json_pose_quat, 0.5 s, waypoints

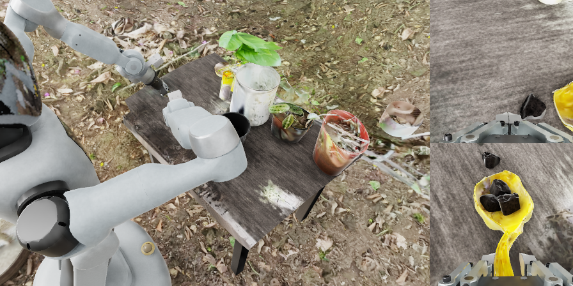R 500 133 81, 35 39 -85, 91 -37 20, 28. L 552 359 20, 49 -10 -87, -12 -99 4, 0. Camera 118 -563 1048, 34 48 -81, 82 -58 0
{"right": {"position": [0.500, 0.133, 0.081], "rotation": [0.060, -0.784, -0.556, -0.268], "gripper": 0.028}, "left": {"position": [0.552, 0.359, 0.020], "rotation": [0.036, 0.965, -0.051, 0.253], "gripper": 0.000}}

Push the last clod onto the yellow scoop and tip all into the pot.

{"right": {"position": [0.501, 0.139, 0.079], "rotation": [0.053, -0.785, -0.557, -0.264], "gripper": 0.000}, "left": {"position": [0.562, 0.329, 0.012], "rotation": [0.037, 0.965, -0.051, 0.256]}}
